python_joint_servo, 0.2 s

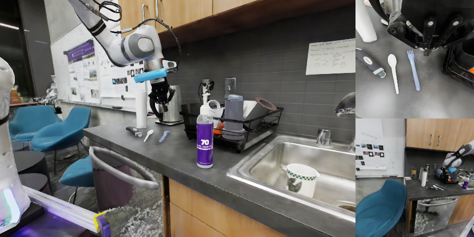R joints -4 1 -18 -131 -7 144 -20, 521 -220 134, 13 -14 -98, 5 -99 15, 3. Camera -172 -570 240, 90 38 -19, 38 -92 -3
arm.servo_j([-0.062, 0.018, -0.317, -2.291, -0.128, 2.509, -0.347])
arm.gripper.move(0.003)

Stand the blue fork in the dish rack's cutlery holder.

arm.servo_j([-0.038, 0.197, -0.304, -2.067, -0.067, 2.321, -0.433])
arm.gripper.move(0.035)
